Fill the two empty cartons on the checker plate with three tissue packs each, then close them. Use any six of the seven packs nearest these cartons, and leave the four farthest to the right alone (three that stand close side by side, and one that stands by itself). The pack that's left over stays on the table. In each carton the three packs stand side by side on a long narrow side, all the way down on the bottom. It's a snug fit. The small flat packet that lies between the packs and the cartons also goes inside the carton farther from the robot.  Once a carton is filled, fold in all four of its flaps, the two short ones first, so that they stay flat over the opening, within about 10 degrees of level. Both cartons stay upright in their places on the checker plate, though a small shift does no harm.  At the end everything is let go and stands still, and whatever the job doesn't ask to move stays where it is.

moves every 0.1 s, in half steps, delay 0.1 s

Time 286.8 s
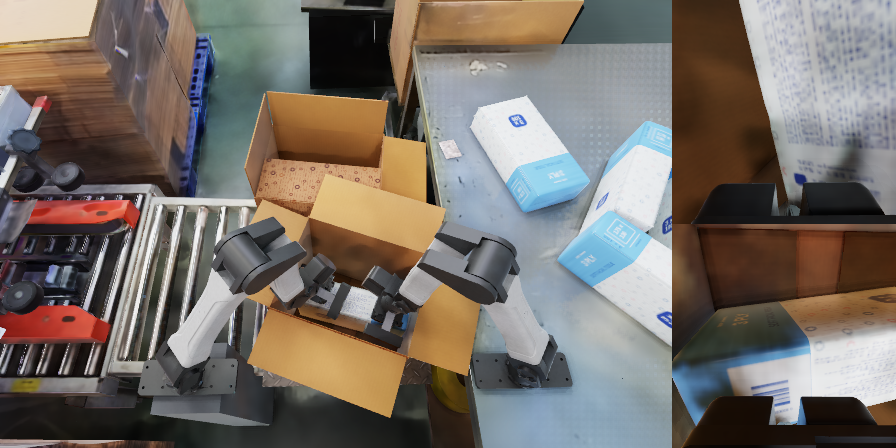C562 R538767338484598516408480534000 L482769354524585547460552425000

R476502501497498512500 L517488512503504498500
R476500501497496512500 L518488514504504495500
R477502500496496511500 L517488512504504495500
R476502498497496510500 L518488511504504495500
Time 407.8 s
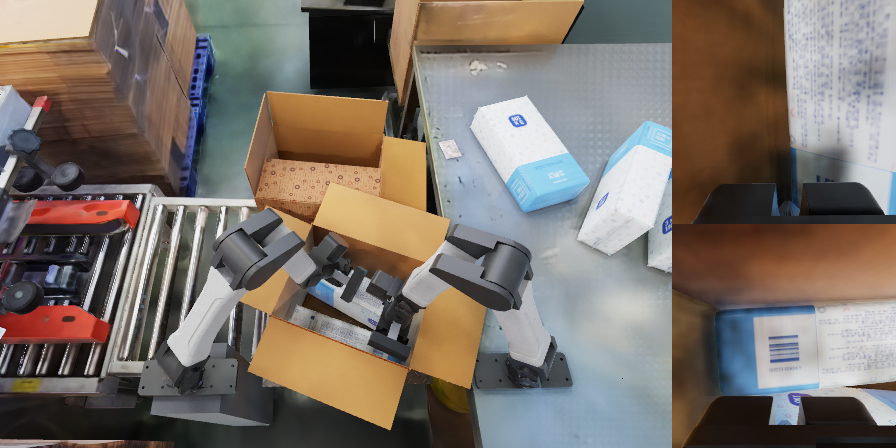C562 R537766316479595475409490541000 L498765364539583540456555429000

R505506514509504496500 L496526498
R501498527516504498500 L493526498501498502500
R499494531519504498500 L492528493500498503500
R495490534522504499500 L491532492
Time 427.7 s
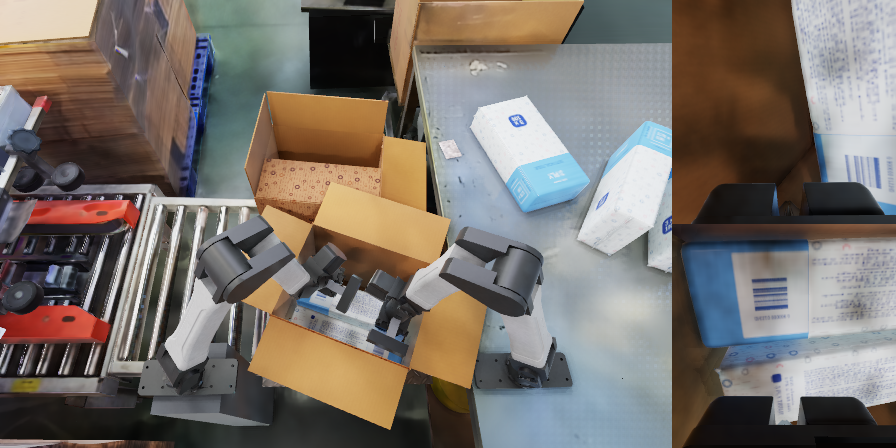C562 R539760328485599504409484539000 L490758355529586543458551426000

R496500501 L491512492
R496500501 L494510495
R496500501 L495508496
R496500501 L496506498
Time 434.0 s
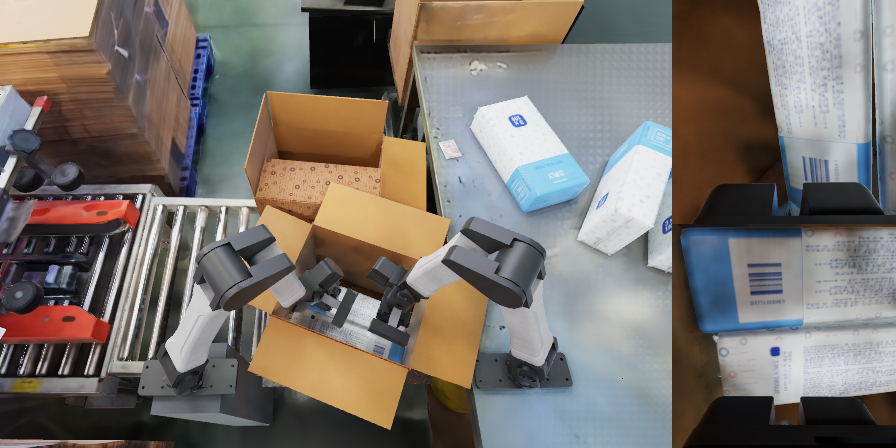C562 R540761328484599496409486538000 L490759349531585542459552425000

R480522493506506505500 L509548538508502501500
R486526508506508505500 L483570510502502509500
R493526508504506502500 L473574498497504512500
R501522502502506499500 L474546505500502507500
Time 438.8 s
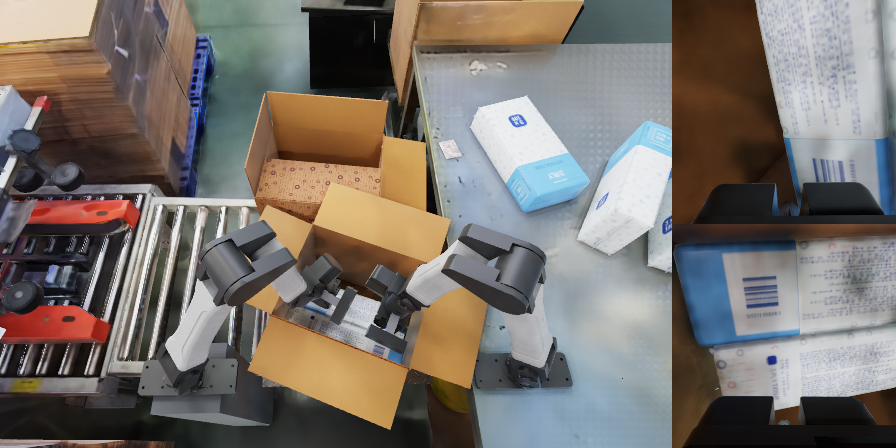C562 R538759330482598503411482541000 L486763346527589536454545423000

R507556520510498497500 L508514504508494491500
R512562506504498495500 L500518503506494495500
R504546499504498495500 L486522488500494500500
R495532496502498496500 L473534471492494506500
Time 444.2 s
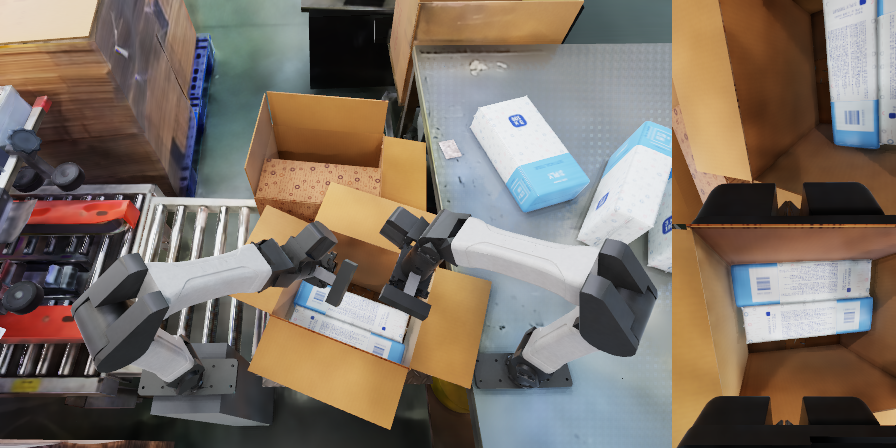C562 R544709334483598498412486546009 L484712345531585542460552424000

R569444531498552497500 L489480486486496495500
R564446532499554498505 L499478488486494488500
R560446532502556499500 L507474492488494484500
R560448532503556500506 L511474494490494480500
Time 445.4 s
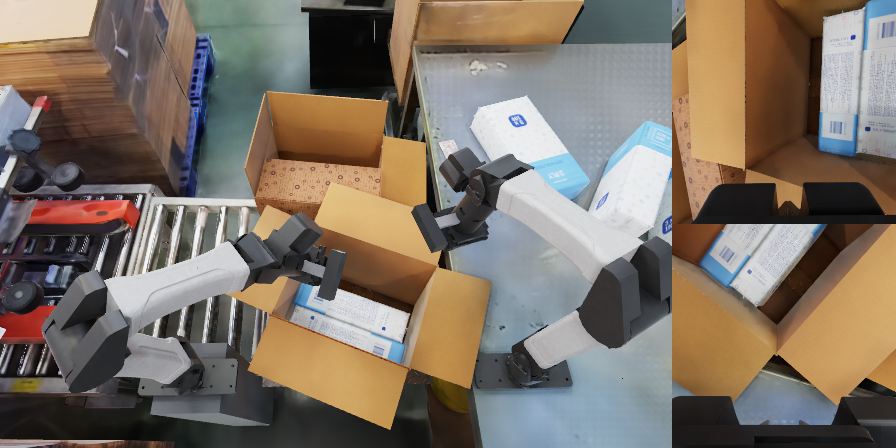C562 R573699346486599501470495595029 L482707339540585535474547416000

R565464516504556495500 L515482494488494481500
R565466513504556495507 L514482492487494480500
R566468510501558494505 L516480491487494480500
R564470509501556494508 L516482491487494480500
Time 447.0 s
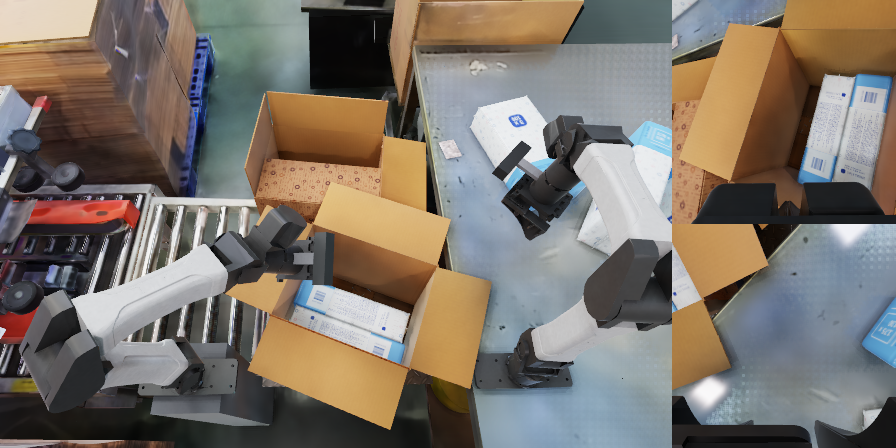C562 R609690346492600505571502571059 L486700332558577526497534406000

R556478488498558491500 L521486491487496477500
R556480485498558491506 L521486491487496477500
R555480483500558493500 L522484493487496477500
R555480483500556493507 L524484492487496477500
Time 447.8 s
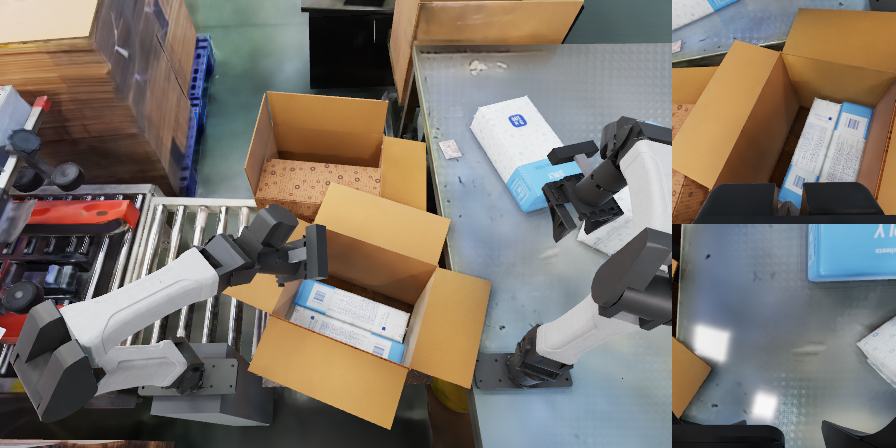C562 R625688341496600504597503523073 L488698328567571520507521403000

R551484479497558492500 L524480489488498474500
R550484477497558492500 L524478489486498475500
R549484475497556492500 L524478489486498475500
R551486474498556491500 L524476489485498474500
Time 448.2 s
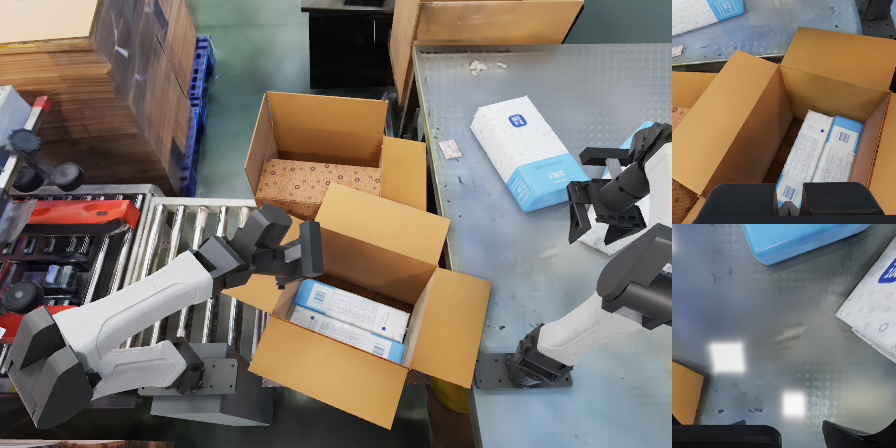C562 R632688338497600502600504495073 L489696326572567517511514402000

R551488474498556491500 L523476487485498474500
R549490475497556492500 L524474485481500472500
R550492477496558491500 L524472482481500472500
R550500477496556491500 L525466476476500468500
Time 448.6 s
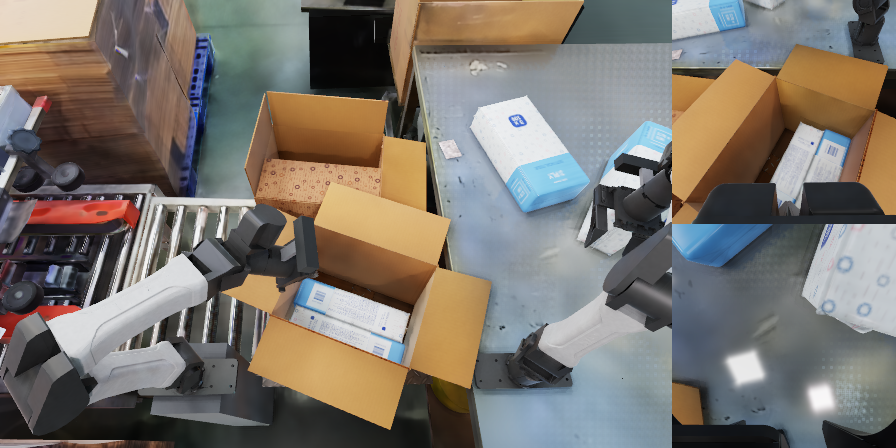C562 R640688333497600501594503465073 L491693323579560513514503401000

R547506477496554491500 L527462469471502465500
R539516485498540491500 L525456466469502463500
R530522497500528490500 L523456465468504464500
R522528506500518490500 L520458467473506468500
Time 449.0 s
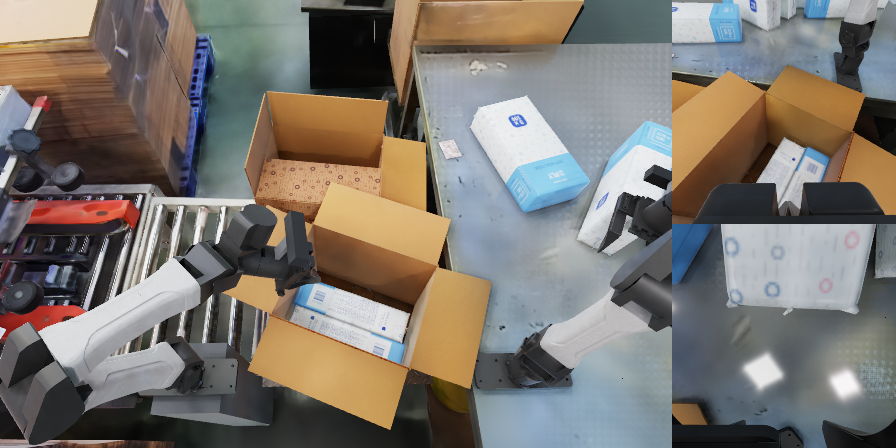C562 R644690329497600499584502446073 L493689318586551507515487402000

R518530511500510490500 L519462473475506471500
R518528514502504489500 L516468478479506476500
R515524514502500489500 L512472483484506479500
R514520515502498489500 L511472484487506482500
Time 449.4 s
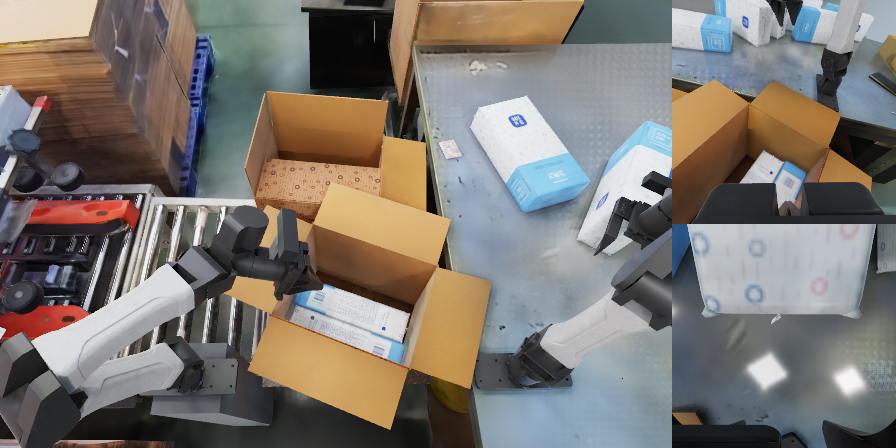C562 R644694329496600499583502445073 L494686314590543501513476404000

R515520514502498489500 L509474486490506483500
R514520515502496489500 L508476487490506483500
R512520516502496489500 L507478490491506484500
R512514516502496489500 L506482495493504488500
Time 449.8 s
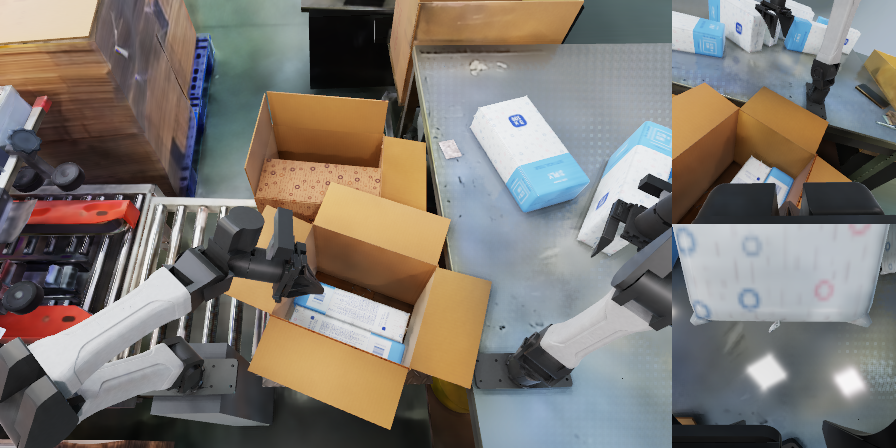C562 R644696330496600499583502445073 L494684311592539498511469406000

R514508515502496489500 L507486500497504490500
R514504512502498489500 L507488502498504491500
R513504510500498490500 L505490504500504493500
R512504509500498490500 L506492505501502492500
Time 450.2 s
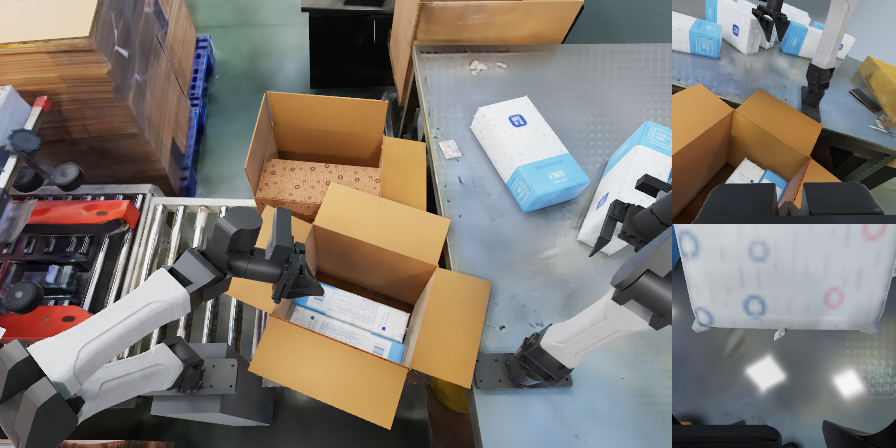C562 R644697330497600499584502445073 L494683310593537496509466406000

R512504509501498492500 L506492505502502493500
R510502507501498492500 L505494504501502494500
R508502504 L502496503
R504500502
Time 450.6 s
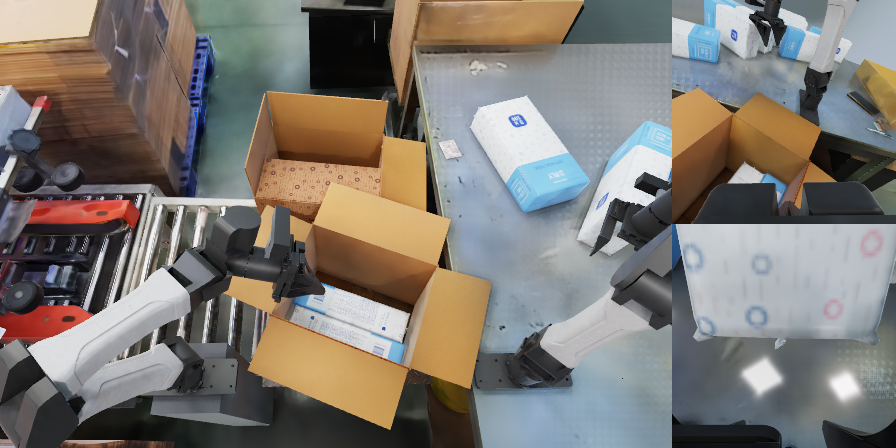C562 R646698331500600500584500446073 L495682311594534496508466406000

hold
L500504500
L500506500
L500506500
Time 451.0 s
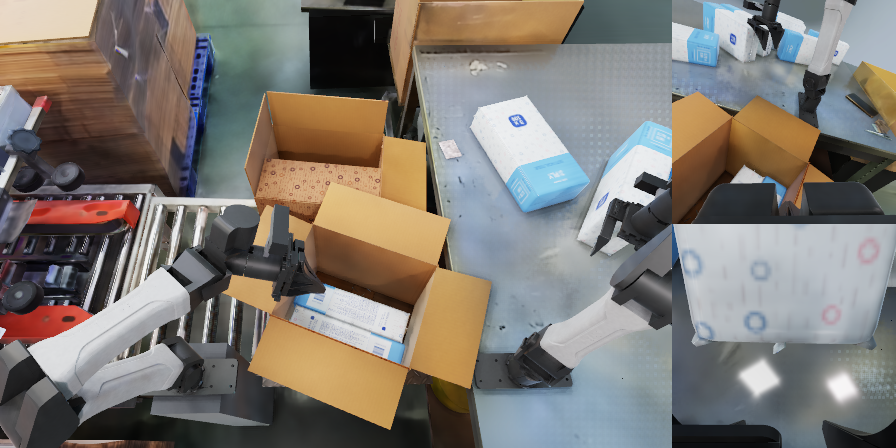C562 R646698331502600499585498447073 L495681311594533495507467406000

L500506500
L500504500
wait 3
R504510512
R511522524
R517530532
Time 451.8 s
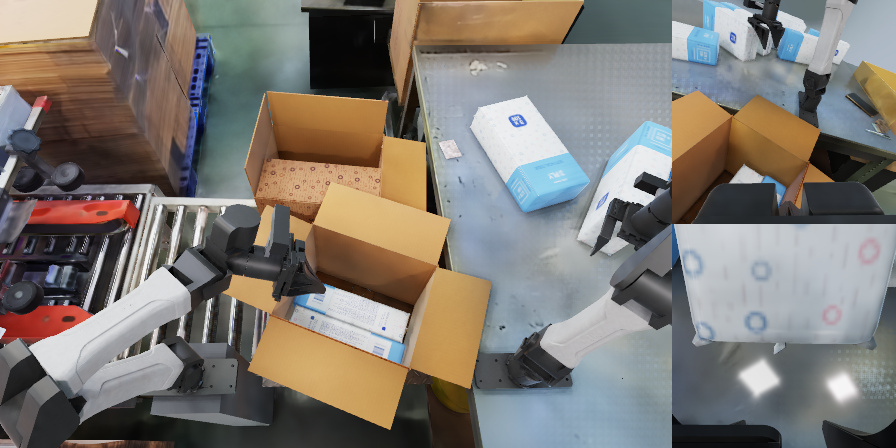C562 R646698332502600499585498447073 L495681311594533495507466406000

R519534536
R522526536
R521512531505504496500
R521506531506504495500
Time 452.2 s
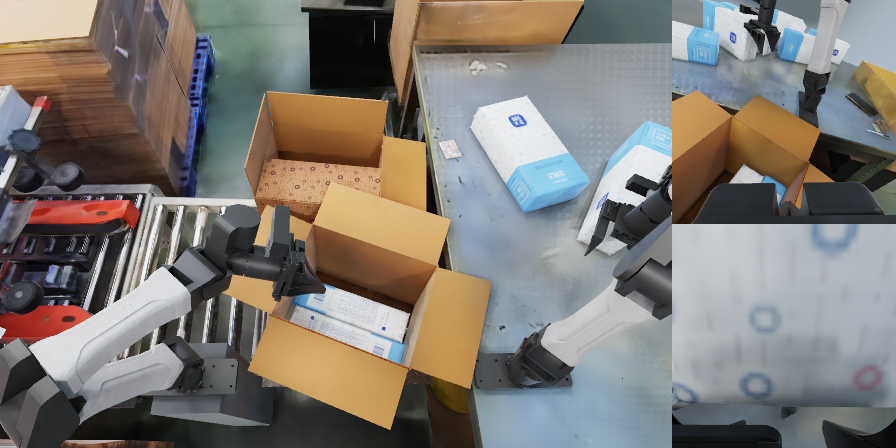C562 R647704335499600497585499447073 L495681311594533495507466406000

R520506530506504495500
R520508530505502496500
R519510528
R520510530
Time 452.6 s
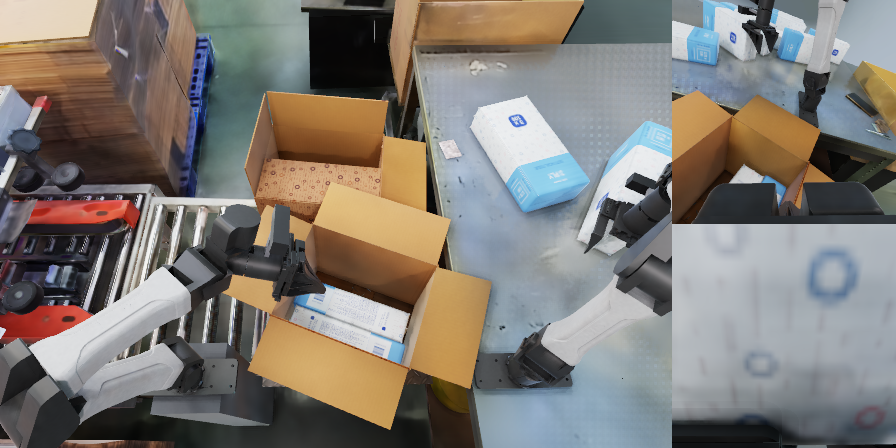C562 R648706337500600497585499447073 L495681311594533495507466406000

R519508528505502496500
R517504525505502496500
R516500521505502496500
R513498518
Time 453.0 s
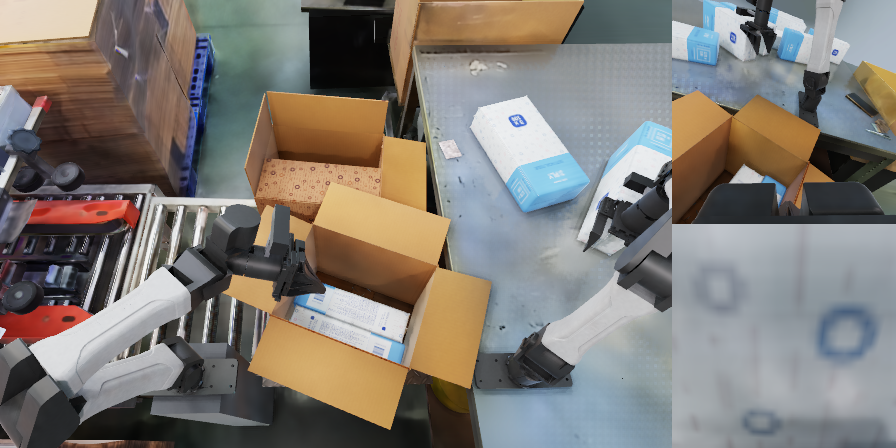C562 R649707338500600498585499447073 L495681311594533495507466406000

R513498518
R512498516
R512498516
R510498513
R506500508
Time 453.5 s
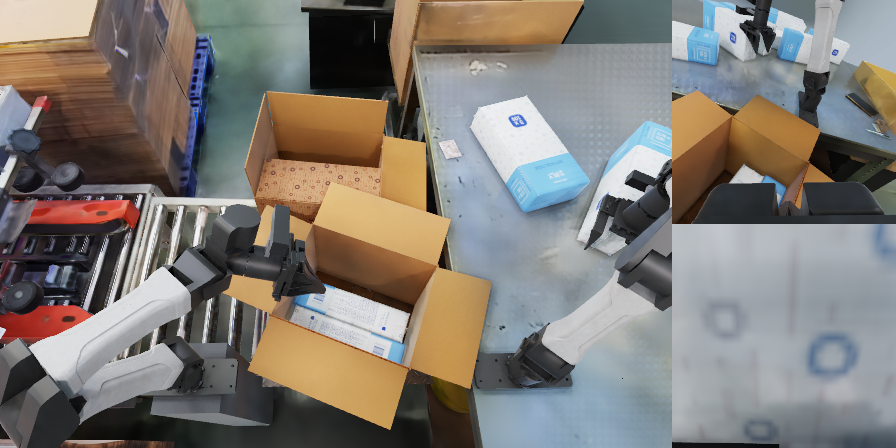C562 R650707340501600499584498446073 L495681311594533495507466406000

hold
hold
hold
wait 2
R500498500500500500467
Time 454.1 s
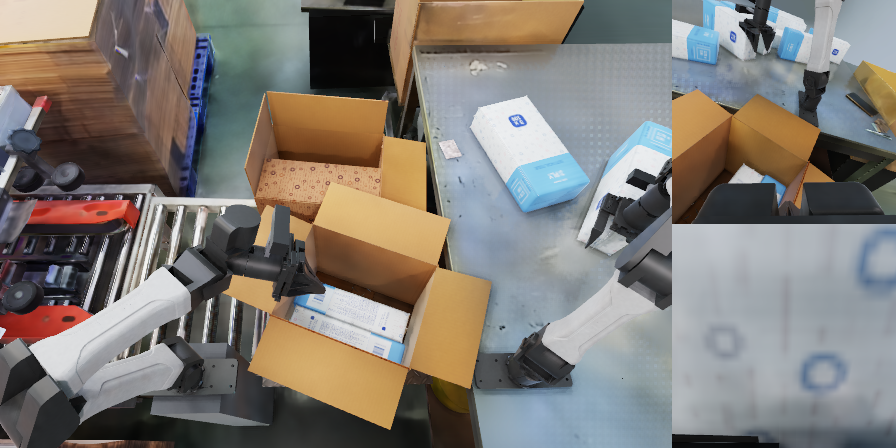C562 R651707340502600499584498446073 L495682311594534495507466406000

R500500500501500502467
R499500498500500503480
R499500498501500502488
R499500498501500502488
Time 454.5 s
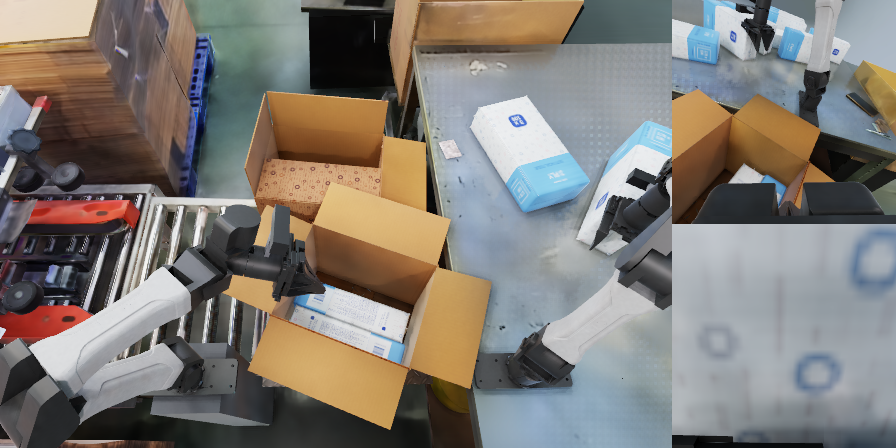C562 R651707340502600499584498446053 L495682311594534495508466406000

R499500498501500502488
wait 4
R501492504502500499490
R504486509503500498490
R496480511508502497490
R487476510509506496490
R470470507511510494490
R454466505511514492490
R433460498513520490490
R421456492514522489490
R418454492516524488490
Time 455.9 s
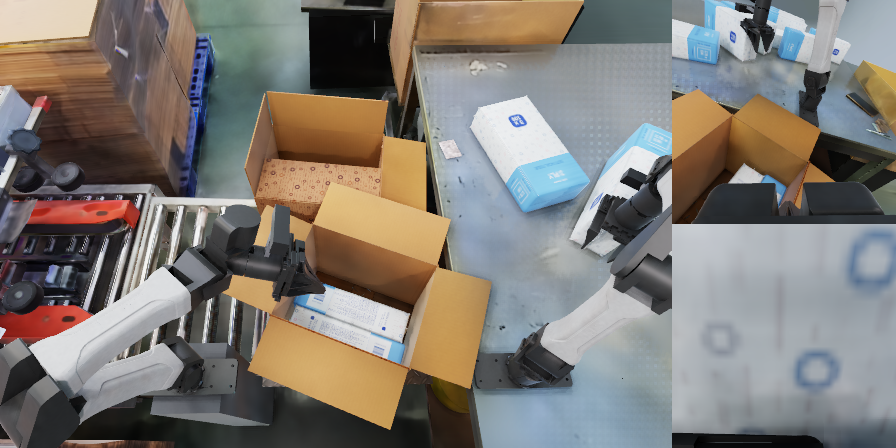C562 R642705340502600500581498441053 L495682311594534495508466406000

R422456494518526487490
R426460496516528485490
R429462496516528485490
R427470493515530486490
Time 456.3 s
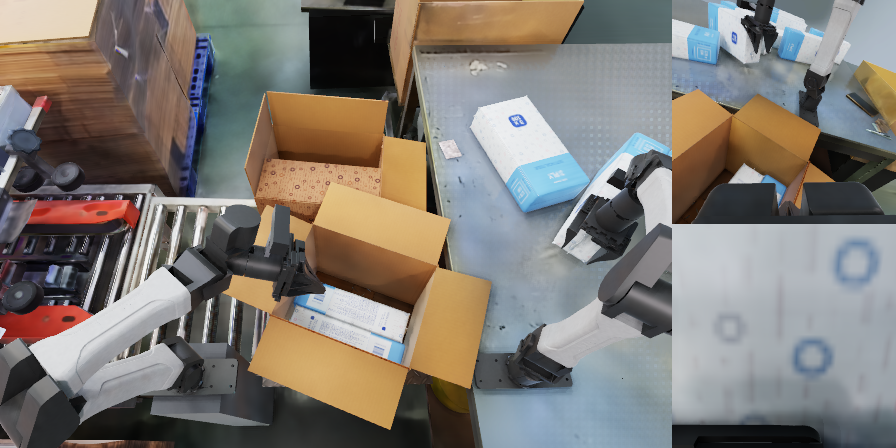C562 R628701338505600504575499434053 L495682311594534495508466406000

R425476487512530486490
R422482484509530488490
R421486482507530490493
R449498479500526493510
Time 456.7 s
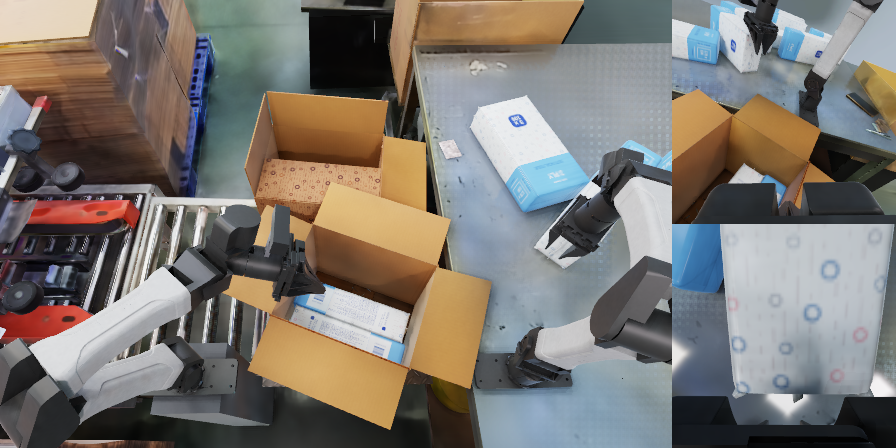C562 R614697338509599510569502427043 L495682311594534495508466406000

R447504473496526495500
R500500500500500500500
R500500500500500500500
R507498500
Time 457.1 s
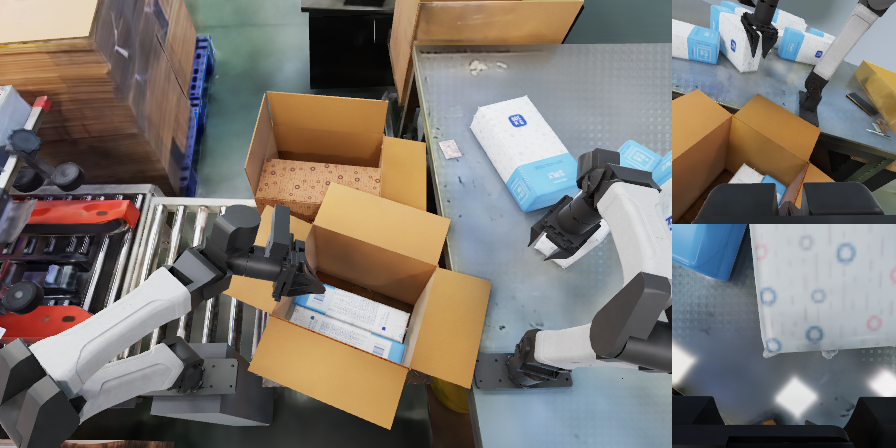C562 R609697338509599510565502424039 L495682311594534495508466406000

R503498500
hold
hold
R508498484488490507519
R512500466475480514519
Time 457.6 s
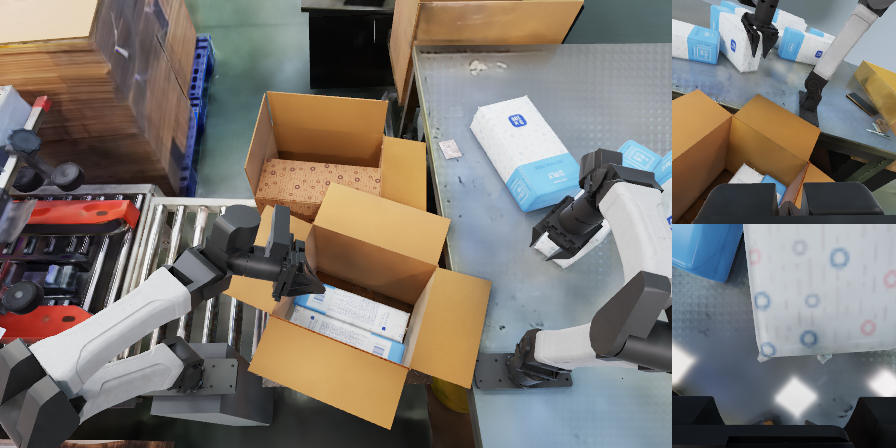C562 R610697338509599510565502424044 L495682311594534495508466406000

R516500448475482514525
R511500432480484513514
R511508449486488508508
R512520473489492506500
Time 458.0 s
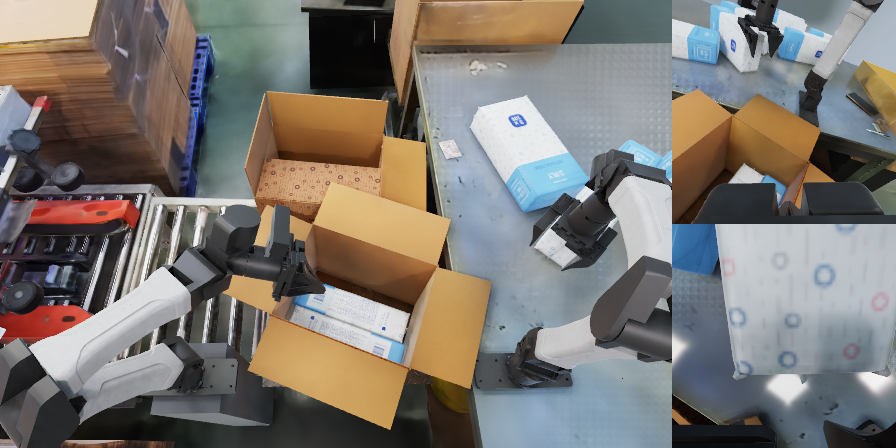C562 R614698335504600503569499428075 L495682311594534495508466406000

R513528490492492506500
R514534499492494506500
R515536504495496504500
R511524504
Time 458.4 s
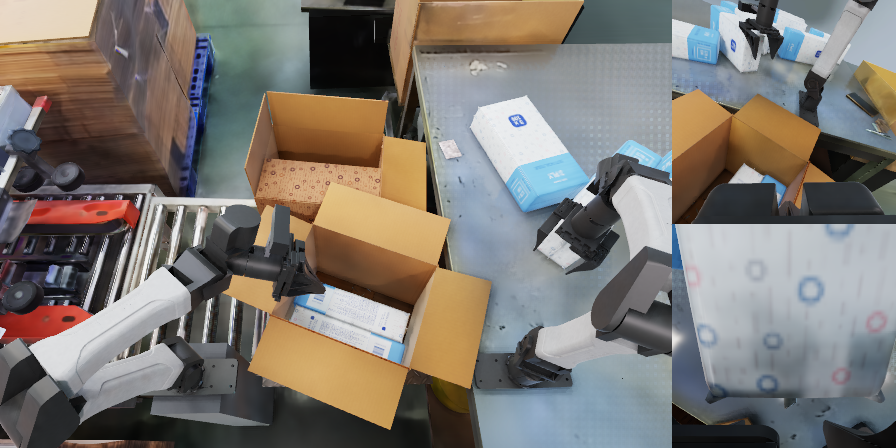C562 R616701334502600500571498429074 L495682311594534495508466406000

R508520504
R508520501
R508524501
R510524503
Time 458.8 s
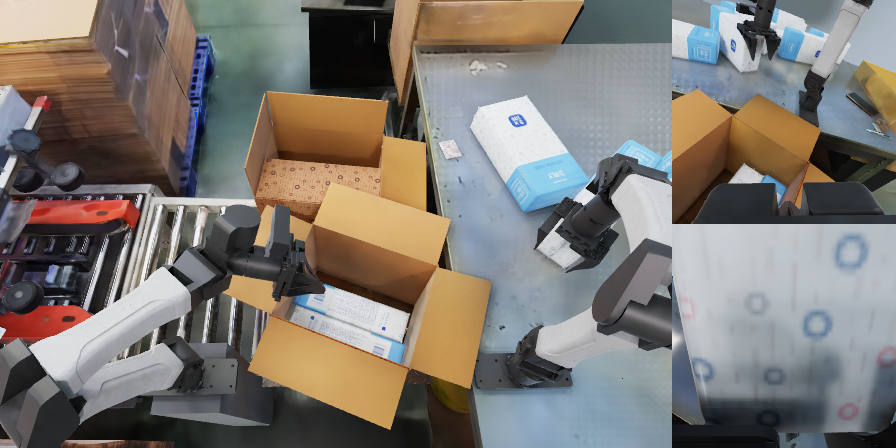C562 R618703336503600500571498430074 L495682311594534495508466406000

R510522503
R508520501
R506516501
R504512499
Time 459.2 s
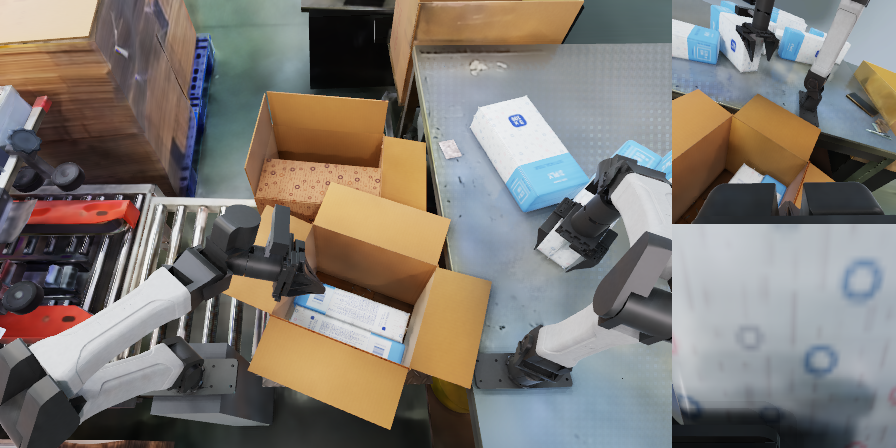C562 R619705337502600499571498430074 L495682311594534495508466406000

R504512499
R504510499
R504510499
R503510498
R502510499
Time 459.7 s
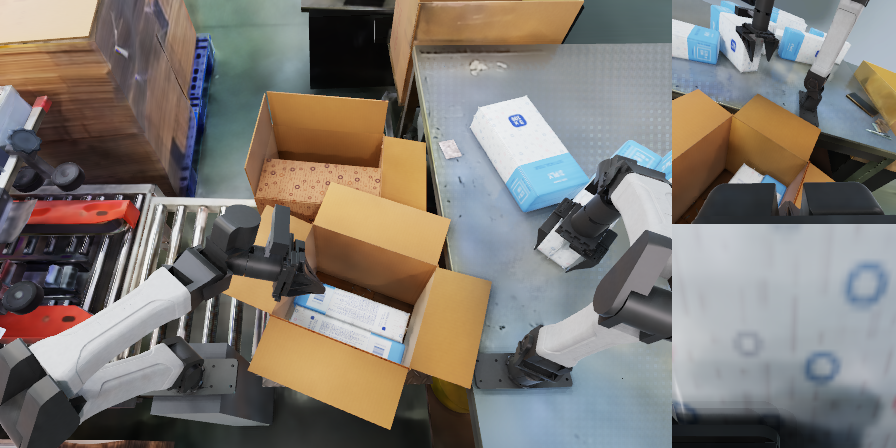C562 R619705337502600499571498430074 L495682311594534495508466406000

R502510499
R502508499
R503504500
hold
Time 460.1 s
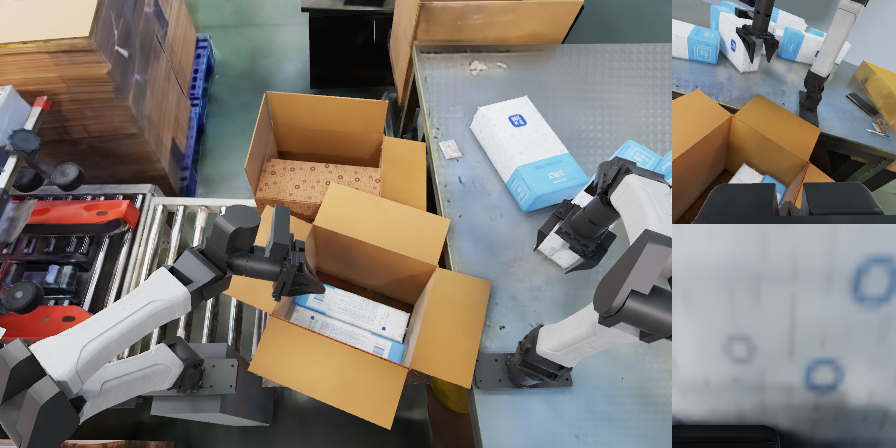C562 R620706336502600499572498430074 L495682311594534495508466406000

hold
hold
hold
R499500498500500500466
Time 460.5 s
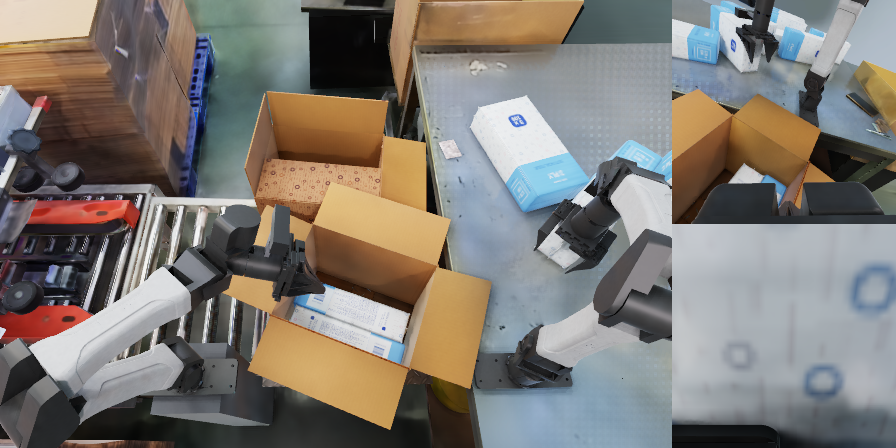C562 R620706337502600499572498430074 L495682311594534495508466406000

R499500498500500500466
R499500498500500500480
R499500498497500500488
R499498498497500500488
